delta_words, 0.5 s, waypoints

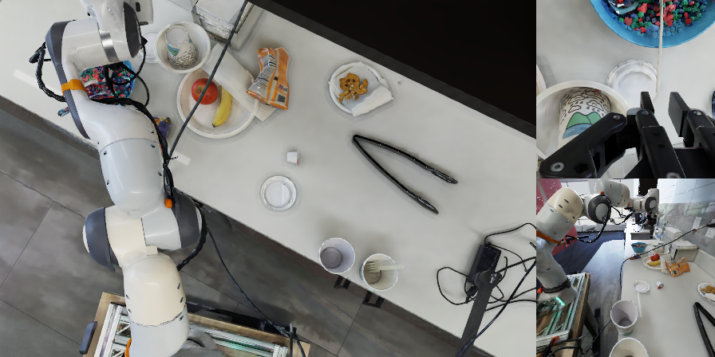R -348 1231 613, -6 99 15, -78 -15 61, 22. Camera 1392, 1 98 20, 100 -1 0

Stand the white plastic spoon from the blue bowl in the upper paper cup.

R left 16 down 54 away 9 tipaway 2 tipleft 2
